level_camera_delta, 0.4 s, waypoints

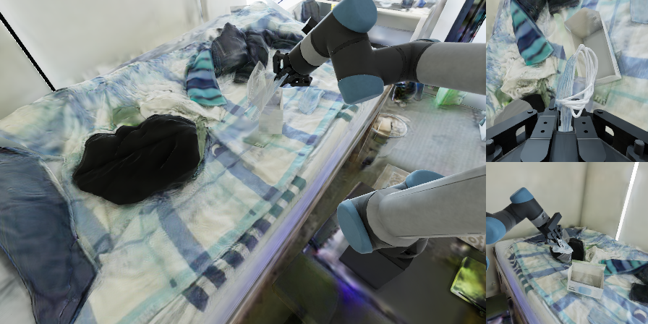R 94 399 653, -40 77 49, 80 56 -23, 9. Camera 747, -3 76 65, 100 4 0

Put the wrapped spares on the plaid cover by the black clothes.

R413530363504543505491
